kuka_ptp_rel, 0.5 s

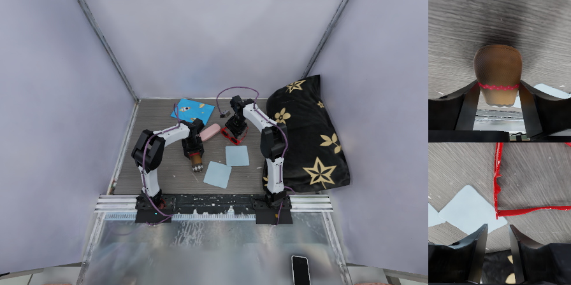R joints 21 121 104 -67 -8 -29, 376 -146 87, 5 19 -98, 78 -62 -8, 37. L joints -33 111 75 -54 0 -46, 264 110 31, 2 -1 -100, 23 -97 1, 63. Camera -179 -15 954, 50 1 -87, 0 -100 -1

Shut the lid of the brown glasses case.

R: GRIP(37.5)
L: PTP_REL {A1 0.00, A2 0.12, A3 0.15, A4 0.01, A5 0.00, A6 0.05}
L: GRIP(49.6)
